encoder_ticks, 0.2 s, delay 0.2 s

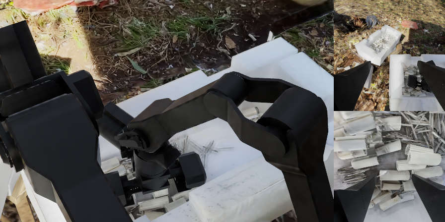R joints 21 116 66 -33 6 34, 346 -39 35, 14 -6 -99, -24 -97 3, 65. L joints 0 69 75 -45 0 -1, 350 154 364, 77 1 -64, 2 -100 1, 86. Camera -127 209 850, 59 -35 -73, -51 -86 0
2282,3372,2797,1668,2117,2436,65,2053,2838,2897,1538,2047,2041,86

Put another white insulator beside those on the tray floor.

2278,3397,2792,1695,2116,2431,65,2053,2838,2897,1538,2047,2041,86
